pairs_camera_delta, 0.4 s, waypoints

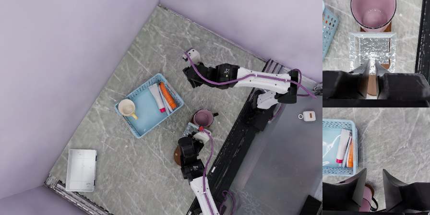R 141 -142 1066, -41 -33 85, 77 -63 12, 37. L 154 149 1106, 31 -51 80, 89 46 -5, 13. Camera 1233, 1 -17 -99

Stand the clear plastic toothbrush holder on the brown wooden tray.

R: position x=+0 y=+0 z=+0 grip=+1 | L: position x=+0 y=+6 z=+5 rotation rx=-1.4 ry=+0.3 rz=-0.1 grip=+19
